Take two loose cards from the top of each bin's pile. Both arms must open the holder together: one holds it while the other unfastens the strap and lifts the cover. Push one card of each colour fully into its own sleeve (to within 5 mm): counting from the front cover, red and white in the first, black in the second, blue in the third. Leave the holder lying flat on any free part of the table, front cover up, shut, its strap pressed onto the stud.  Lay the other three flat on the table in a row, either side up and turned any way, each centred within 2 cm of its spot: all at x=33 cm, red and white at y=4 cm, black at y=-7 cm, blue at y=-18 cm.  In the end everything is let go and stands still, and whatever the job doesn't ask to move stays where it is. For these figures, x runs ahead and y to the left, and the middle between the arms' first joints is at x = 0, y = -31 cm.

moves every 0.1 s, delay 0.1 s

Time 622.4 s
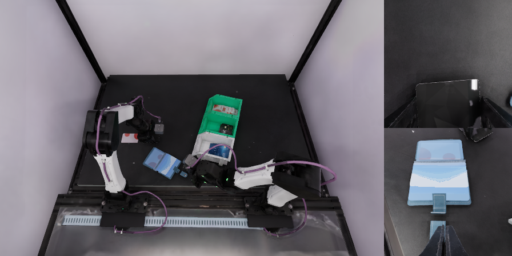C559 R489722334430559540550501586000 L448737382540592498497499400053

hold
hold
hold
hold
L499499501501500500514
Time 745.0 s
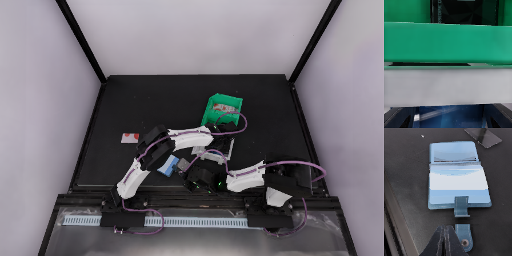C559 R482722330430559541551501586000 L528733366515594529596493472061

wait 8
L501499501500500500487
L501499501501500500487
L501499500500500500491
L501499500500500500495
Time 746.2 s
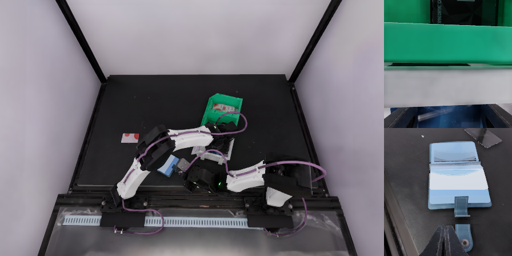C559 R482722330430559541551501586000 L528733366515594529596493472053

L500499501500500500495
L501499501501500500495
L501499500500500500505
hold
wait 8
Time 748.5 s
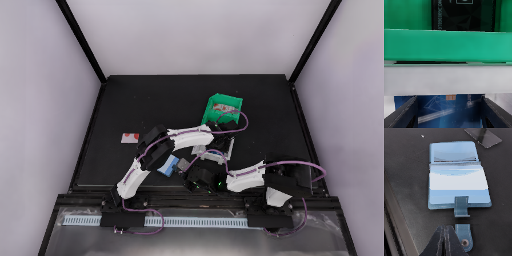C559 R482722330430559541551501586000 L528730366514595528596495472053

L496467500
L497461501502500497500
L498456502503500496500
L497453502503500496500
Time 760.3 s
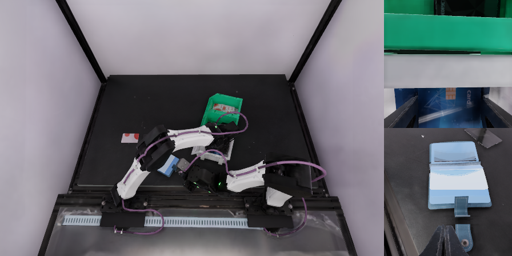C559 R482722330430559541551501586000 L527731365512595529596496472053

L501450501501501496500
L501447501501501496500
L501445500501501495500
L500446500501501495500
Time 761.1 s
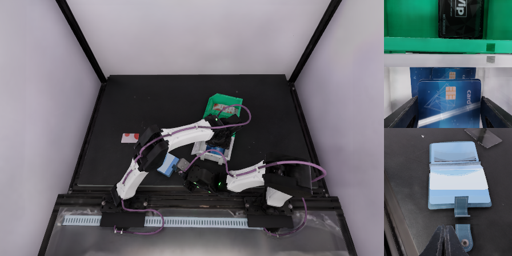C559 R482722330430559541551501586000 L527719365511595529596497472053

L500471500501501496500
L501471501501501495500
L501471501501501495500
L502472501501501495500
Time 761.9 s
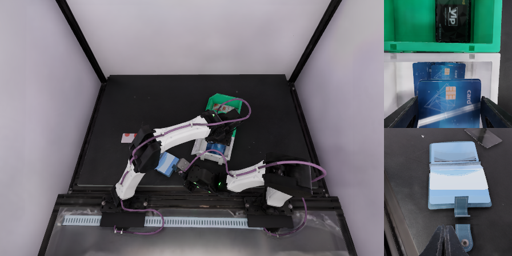C559 R482722330430559541551501586000 L527709365517594530595492471053

L499508501
L500508500
L500508500
L500508500
L500508500
L500508500
L500508500
L500507500
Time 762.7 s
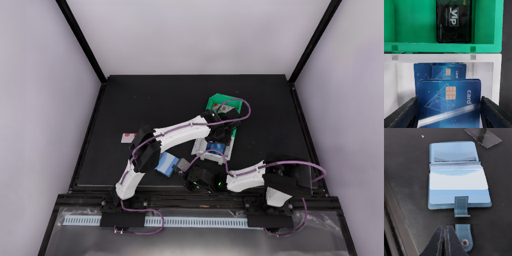C559 R482722330430559541551501586000 L527710365516594530595493471053

L500506500
L500503500
hold
hold
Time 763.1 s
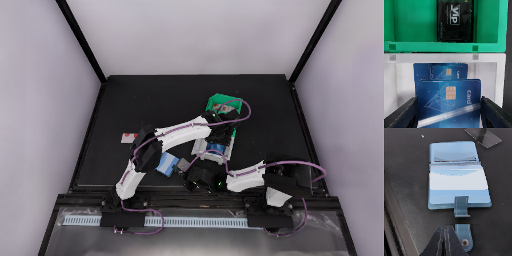C559 R482722330430559541551501586000 L527711365515594530595494471053

hold
hold
hold
hold
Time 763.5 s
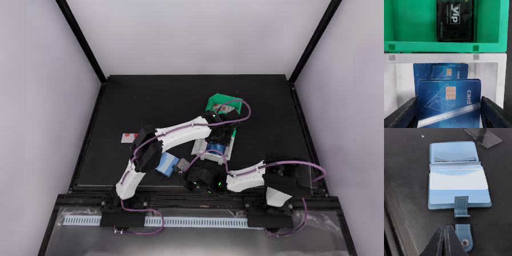C559 R482722330430559541551501586000 L527711365515594529595494471053

L489497504500507500500
L478495507500515500500
L469491509501522500500
L468476512502526497500
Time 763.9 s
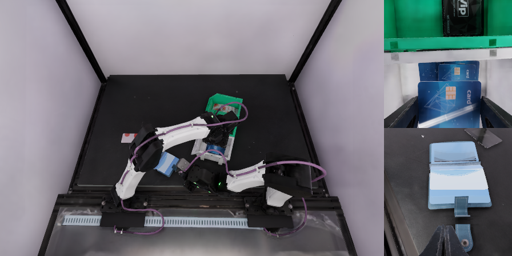C559 R482722330430559541551501586000 L520718366511596525593499463053

L474466512504529493500
L478468510504531492500
L476479508504532494500
L475488507503532495500
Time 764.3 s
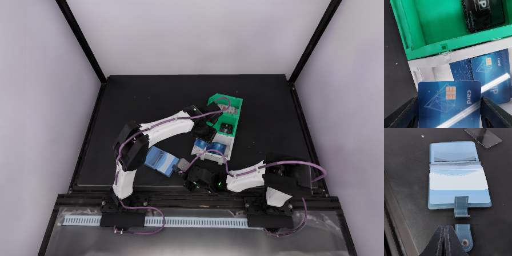C559 R482722330430559541551501586000 L509713371519596522582497443053

L475494507503533496500
L476495507503533495500
L477496507503533494500
L477498506503533494500
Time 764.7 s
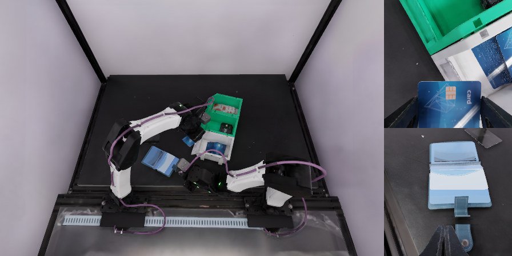C559 R482722330430559541551501586000 L498717375523596515564497424053

L476500506504533494500
L476501506504534494500
L476501506504534494500
L477500507504534494500
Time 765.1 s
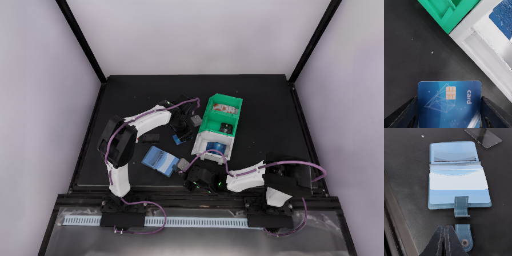C559 R482722330430559541551501586000 L487722378526596508542496409053

L477503506503534494500
L475508503501534495500
L477516499499531496500
L481520495497527498500
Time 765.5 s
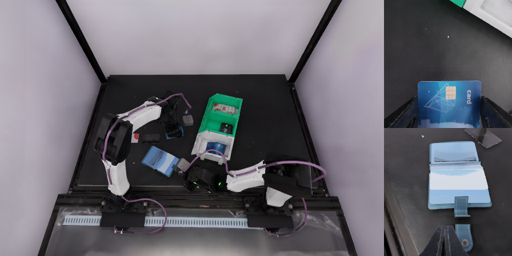C559 R482722330430559541551501586000 L477724384530595506516501401053

L489517492497522497500
L497514490497515497500
L502513489497510496500
L504513491496506496500
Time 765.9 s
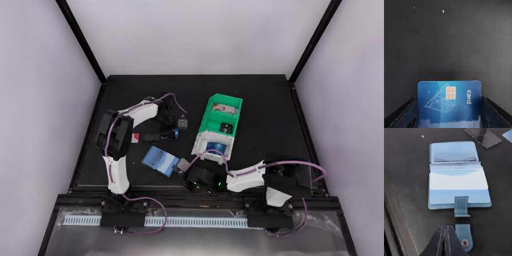C559 R482722330430559541551501586000 L473729383529596500500500400053

L505512493496503496500
L505510495497502496500
L505508495497501496500
L505507495497501496500
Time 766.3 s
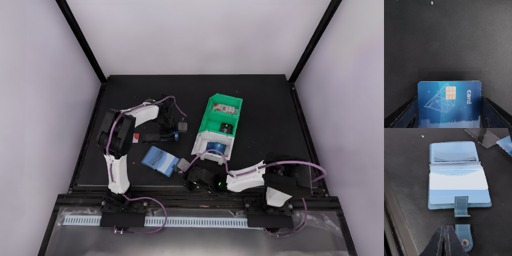C559 R482722330430559541551501586000 L473733382529596499498500400053

L505508496497501496500
L505507495497501496500
L505504495497501496500
L505501495497501496500
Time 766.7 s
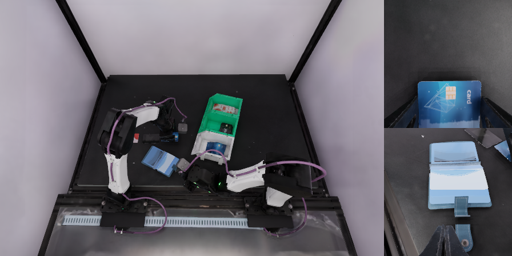C559 R482722330430559541551501586000 L473736382529596499498500400053

L505499495497501496500
L505499495497501496500
L505499494496501496500
L504500495497500497500
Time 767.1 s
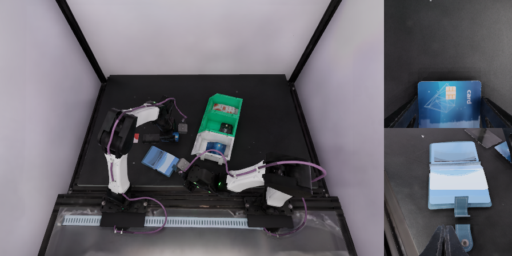C559 R482722330430559541551501586000 L474736382531595499497500400053

L502500495497500498500
L501500497
hold
hold
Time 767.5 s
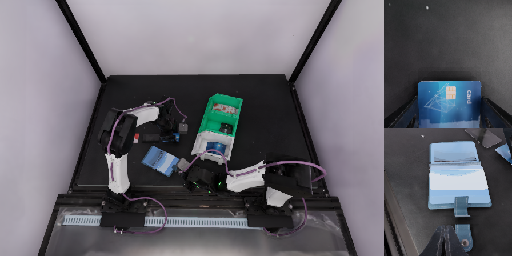C559 R482722330430559541551501586000 L475736382533594497497498400053

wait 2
L499502499
L499505499
L499505499
L499504500
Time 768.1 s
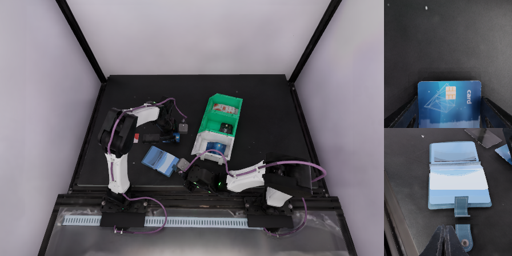C559 R482722330430559541551501586000 L475736381533594496497497400053

hold
hold
hold
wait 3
L500500501501500500514
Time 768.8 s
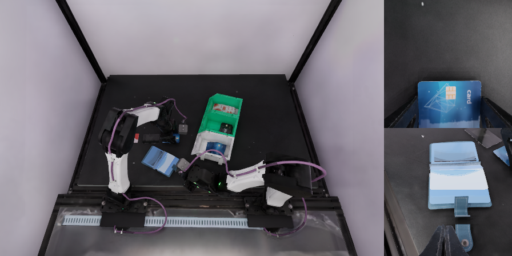C559 R482722330430559541551501586000 L474737381533594496497497400053

L500500501501500500514
L500500501501500500511
hold
hold
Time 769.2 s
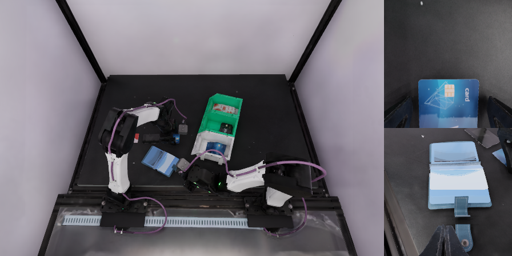C559 R482722330430559541551501586000 L474737381533594496497497400066

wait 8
L499496500
L499492500
L499483500
L500474500
L503459500
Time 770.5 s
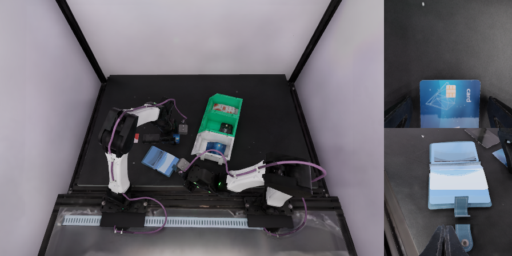C559 R482722330430559541551501586000 L474737381532595495497496400066

L507446501502500501500
L516434501504500502500
L524431495504500505500
L529433487503500507500
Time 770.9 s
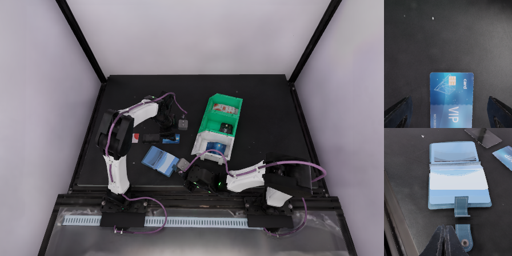C559 R482722330430559541551501586000 L477723383531595499497500400066

L530437482501499508500
L517454484500498507500
L505470489499496505500
L496484491499496504500
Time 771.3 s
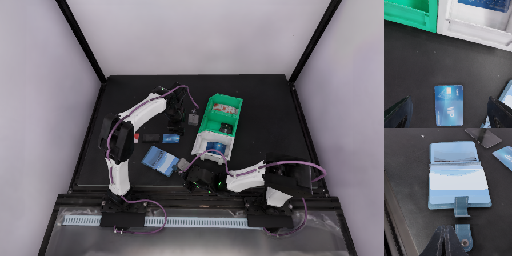C559 R482722330430559541551501586000 L486710379526596500494501400066

L496488495499497502500
L499487498
L500486499
L501486500
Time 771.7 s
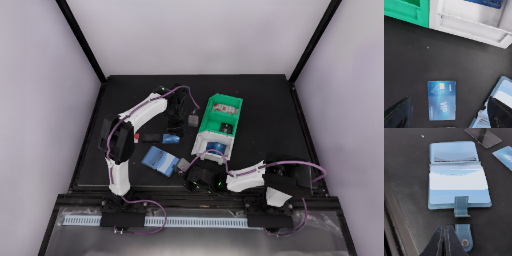C559 R482722330430559541551501586000 L484711377523597497496498400066

L502487501503499499500
L502491501
L502497501
hold
